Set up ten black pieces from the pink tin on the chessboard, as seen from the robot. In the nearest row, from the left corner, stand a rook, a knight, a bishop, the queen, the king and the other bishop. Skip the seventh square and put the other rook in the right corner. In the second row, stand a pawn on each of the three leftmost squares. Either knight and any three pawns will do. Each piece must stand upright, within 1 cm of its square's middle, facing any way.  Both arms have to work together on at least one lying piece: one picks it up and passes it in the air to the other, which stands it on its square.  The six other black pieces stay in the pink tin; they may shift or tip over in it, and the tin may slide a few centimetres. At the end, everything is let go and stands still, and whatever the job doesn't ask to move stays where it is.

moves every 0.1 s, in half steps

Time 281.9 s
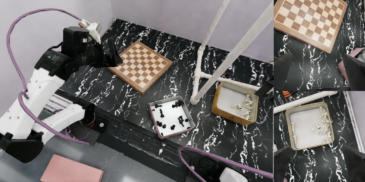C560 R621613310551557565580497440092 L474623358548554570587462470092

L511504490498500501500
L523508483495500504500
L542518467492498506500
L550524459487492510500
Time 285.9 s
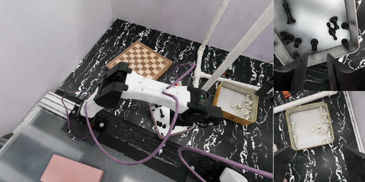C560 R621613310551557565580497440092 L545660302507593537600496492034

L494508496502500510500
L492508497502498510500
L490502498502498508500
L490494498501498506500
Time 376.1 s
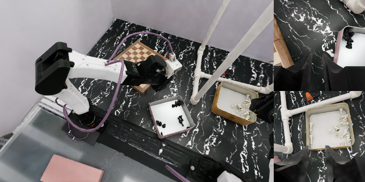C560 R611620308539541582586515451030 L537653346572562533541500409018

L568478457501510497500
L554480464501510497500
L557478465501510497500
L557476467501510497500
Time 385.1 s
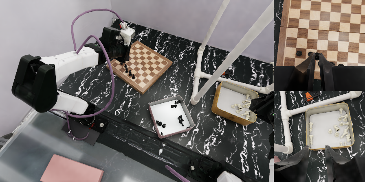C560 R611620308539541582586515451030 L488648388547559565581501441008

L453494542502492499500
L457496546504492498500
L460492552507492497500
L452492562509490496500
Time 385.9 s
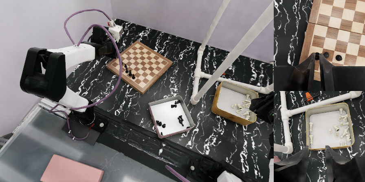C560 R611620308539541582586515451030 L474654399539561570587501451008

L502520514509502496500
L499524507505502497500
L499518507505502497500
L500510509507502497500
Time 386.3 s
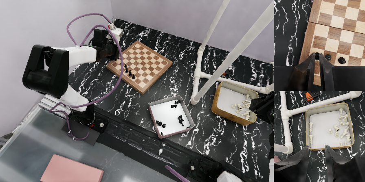C560 R611620308539541582586515451030 L474659400539560570587501451008

L500510509507502497500
L501512506505502497500
L499514507
L500508504
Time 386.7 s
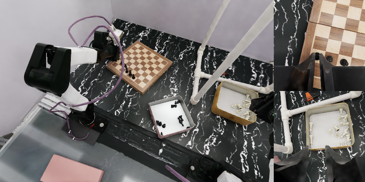C560 R611620308539541582586515451030 L474661400539560570587501451008

L499502503
hold
L501496502
hold
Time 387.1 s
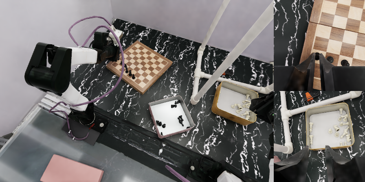C560 R611620308539541582586515451030 L474662401539559571587501451008

hold
hold
hold
L501496502
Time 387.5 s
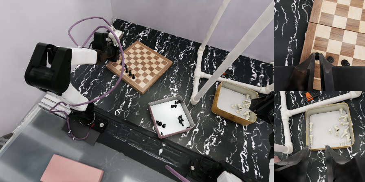C560 R611620308539541582586515451030 L474662401540558571587501450008

hold
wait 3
L499504498
L499508498498500501500
L500516496496500502500
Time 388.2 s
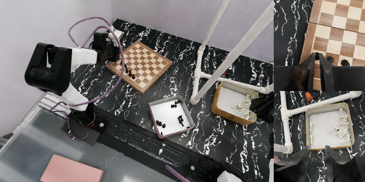C560 R611620308539541582586515451030 L474662401540558571587501450008

L500522496493500503500
L500524496492500502500
L500526496492500502500
L500520496495500503513
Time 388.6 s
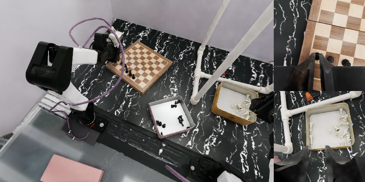C560 R611620308539541582586515451030 L474664400540560570587500450008

L501514497496500502513
L501512497496500502511
L501510497
L501510497
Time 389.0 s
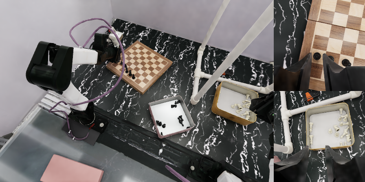C560 R611620308539541582586515451030 L474664400540560570587500450020

L501510497
L502490499502500499500
L501468502508500498500
L509432491506504499500
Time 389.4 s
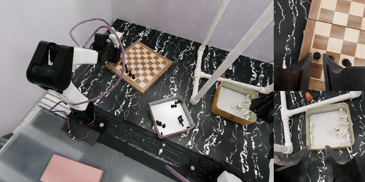C560 R611620308539541582586515451030 L474664400540560569587500450020

L515398480505508502500
L532408454501514506500
L546432437499520512500
L551478415491524518500
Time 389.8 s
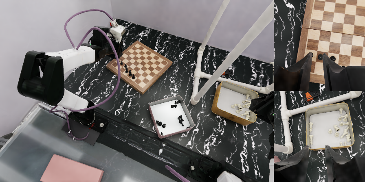C560 R611620308539541582586515451030 L479651395545557569582503443020

L532506426486518517500
L525508429487516519500
L525504426489516518500
L533500419490518520500
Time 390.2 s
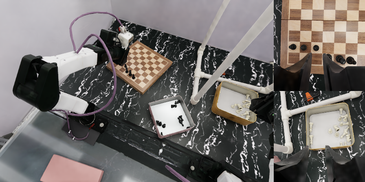C560 R611620308539541582586515451030 L486653385548565559575505434020

L529496429492516517500
L525496431491514518500
L524494432491514519500
L533492423491518519500
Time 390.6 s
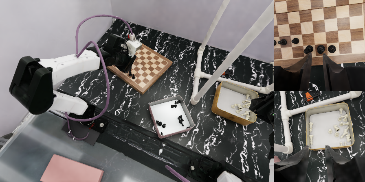C560 R611620308539541582586515451030 L492655373549571550565507425020

L529484438496514515500
L528480441495512513500
L527482439495512513500
L535482429494514516500
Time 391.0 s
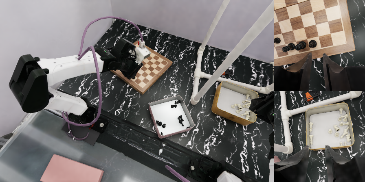C560 R611620308539541582586515451030 L499655363550576542554510417020

L529484438495512513500
L527488439493510514500
L525494440492508517500
L533494429491512519500
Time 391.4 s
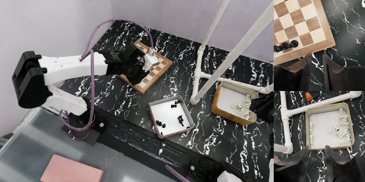C560 R611620308539541582586515451030 L506654352550580534544510411020

L527494439492510517500
L525492440492510517500
L524492438493510519500
L533492429493514519500
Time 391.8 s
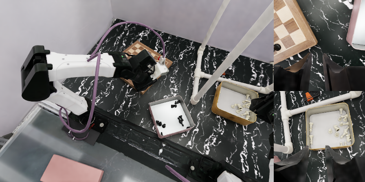C560 R611620308539541582586515451030 L511655344548584526535509407020

L527492439494510516500
L521494442495510518500
L523492441495510518500
L533490429494514520500
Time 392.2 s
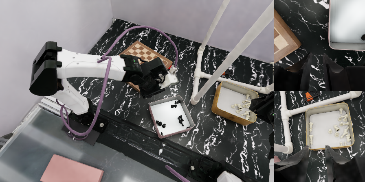C560 R611620308539541582586515451030 L519655332544588517522508403020

L525492440494512516500
L522492439495512518500
L519494436493512519500
L531492424492516521500
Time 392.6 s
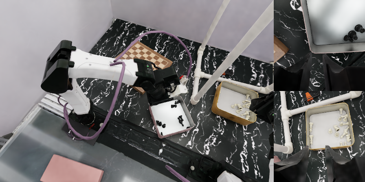C560 R611620308539541582586515451030 L526655322539591511512507401020

L524492434492514517500
L520494433493514519500
L517494433491514519500
L525492426492518521500
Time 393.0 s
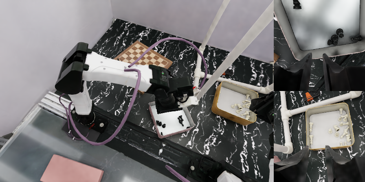C560 R611620308539541582586515451030 L532656314535593506503505400020

L519494432493516519500
L503510450495510518500
L490520469496506515500
L488526479497502512500
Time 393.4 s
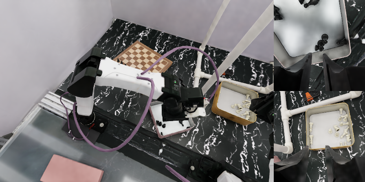C560 R611620308539541582586515451030 L536658305530596500494502400020

L492524482498502510500
L494522483499502507500
L494520483498502505500
L492522484498502505500
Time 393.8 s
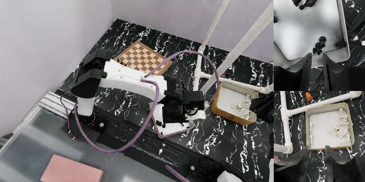C560 R611620308539541582586515451030 L537661304528596499493501400020

L491522485499502507500
L492522484499502507500
L493522485499502507500
L490516489499500507500
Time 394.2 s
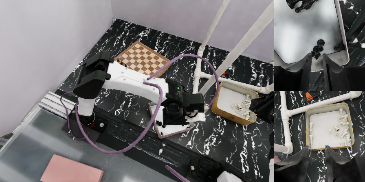C560 R611620308539541582586515451030 L538664303528596498492500400020

L489510490
L488506492
L487504491
L487504491
L487504491
L488504492
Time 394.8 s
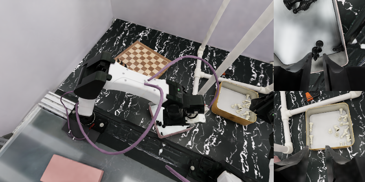C560 R611620308539541582586515451030 L538665302527596498492500400020

L488504497
L489502501
L489500501
L492500502
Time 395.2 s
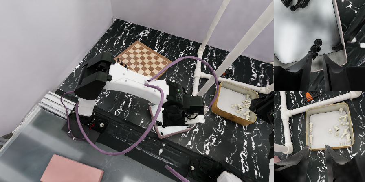C560 R611620308539541582586515451030 L537665302525597498493500400020

L496500502
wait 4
L502504499
L502510499
L504520498
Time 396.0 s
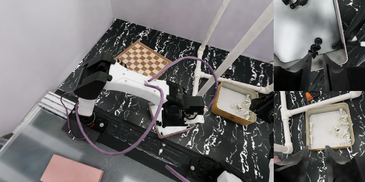C560 R611620308539541582586515451030 L536665302524597498493500400020

L504528498
L508528498
L510524498
L514520498500502491500
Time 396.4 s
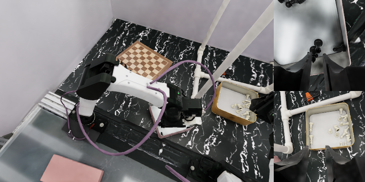C560 R611620308539541582586515451030 L535669302522598498493500400020

L514520498500502491500
L514520498499502494500
L516514497499502494500
L516510497499502494500
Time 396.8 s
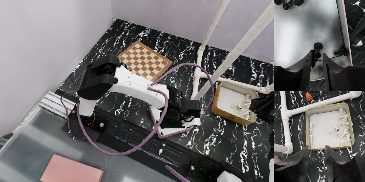C560 R611620308539541582586515451030 L535672302522597498493500400020

L513504499499502494500
L513502499499502494500
L510502498499502494500
L510502498499502494500
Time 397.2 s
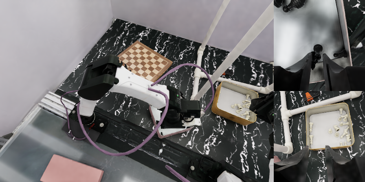C560 R611620308539541582586515451030 L536673302523597498493500400020

L508500498
L508498498
L506496499
L502496499
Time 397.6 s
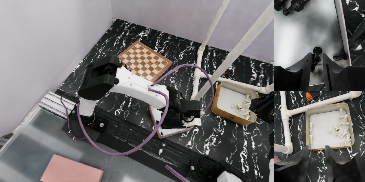C560 R611620308539541582586515451030 L537673301525597498493500400020

hold
hold
hold
hold
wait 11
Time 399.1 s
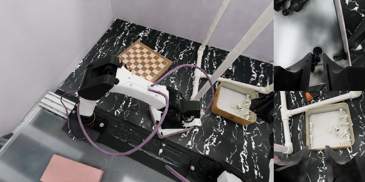C560 R611620308539541582586515451030 L536673301525597498492500400020

L500498500500500500487
L500498500500500500487
L500500500500500500492
hold
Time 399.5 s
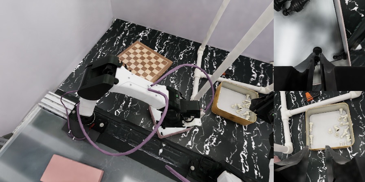C560 R611620308539541582586515451030 L537673301525597498492500400009

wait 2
L502486499
L505474497
L513442494
L523410492
L526384499501496497500
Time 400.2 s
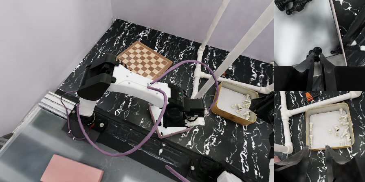C560 R611620308539541582586515451030 L539665300526597497491500400009

L513378509502492499500
L477412537502486504500
L451446560502478508500
L432472578502472508500
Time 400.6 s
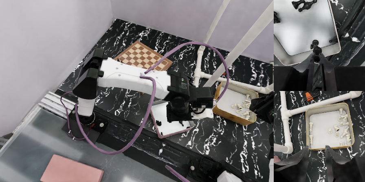C560 R611620308539541582586515451030 L538651303529596498494500400009

L431490589502468508500
L434502590501470506500
L438504586502470504500
L459504563502478504500
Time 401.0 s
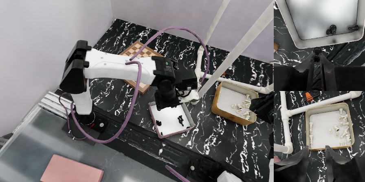C560 R611620308539541582586515451030 L528650315526596501507499400009

L463502563503478501500
L462502566503480501500
L449508581503476501500
L463504568504480498500
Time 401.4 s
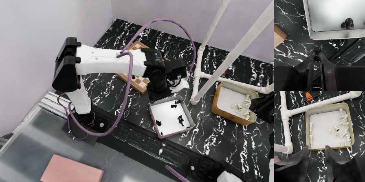C560 R611620308539541582586515451030 L520650325525597505519500402009

L465502567504482498500
L467502566504482498500
L457506579504480498500
L468504568502482499500
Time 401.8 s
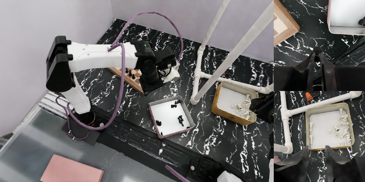C560 R611620308539541582586515451030 L513649335525597508529501404009

L467502566504484498500
L467502566504484498500
L455506578502480499500
L464506565502482499500
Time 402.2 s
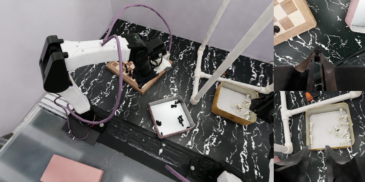C560 R611620308539541582586515451030 L507649343524596511537502407009

L466504564501484497500
L463506563501486497500
L456506576501482497500
L464504565502484499500
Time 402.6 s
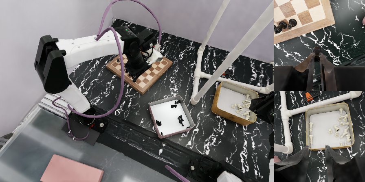C560 R611620308539541582586515451030 L498649354523596514548502412009

L468504563502486499500
L466504564501486497500
L457504577501482497500
L466504569501484497500
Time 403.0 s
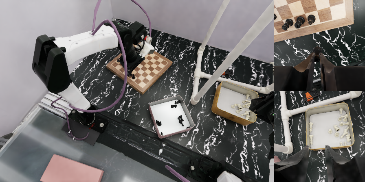C560 R611620308539541582586515451030 L491649362521596517556502417009

L468502570503486497500
L472502573503486497500
L463502587503482497500
L473502579503484497500
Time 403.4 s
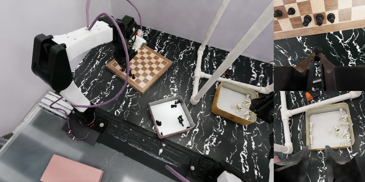C560 R611620308539541582586515451030 L484649370520596519563502423009

L473502579503484497500
L471500580503484497500
L461500593503480497500
L468502579503484497500
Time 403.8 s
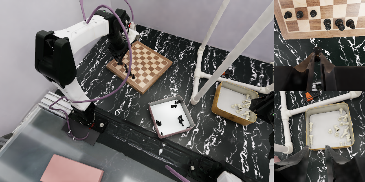C560 R611620308539541582586515451030 L477648380519596522571502429009

L469512576501486497500
L467520577501486497500
L463524586503482497500
L469522576503484497500
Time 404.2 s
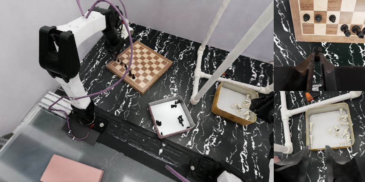C560 R611620308539541582586515451030 L471651388517596522576502435009

L484532556505490496500
L497538541505496496500
L503544534
L498554525
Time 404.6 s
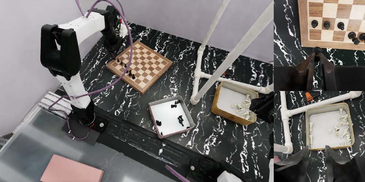C560 R611620308539541582586515451030 L470653392517595525578503437009

L496554524
L496548524
L495542522
L496540520
